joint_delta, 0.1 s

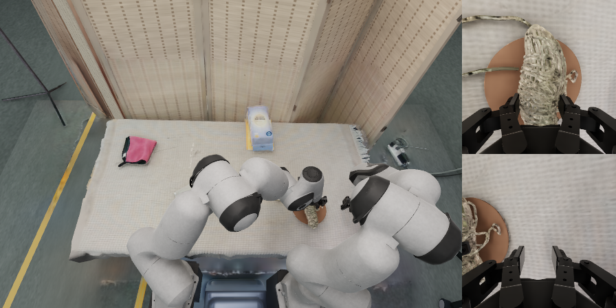R joints -33 8 -4 -147 22 144 -98, 342 -474 68, 1 26 -96, -5 -96 -26, 37. L joints -43 34 -14 -115 -1 160 -101, 339 -307 51, 0 -25 -97, 5 -97 25, 48. Camera -110 48 1203, 52 2 -86, 8 -100 3

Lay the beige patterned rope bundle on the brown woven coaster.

R500500500500500500500499 L496524502513502517502460
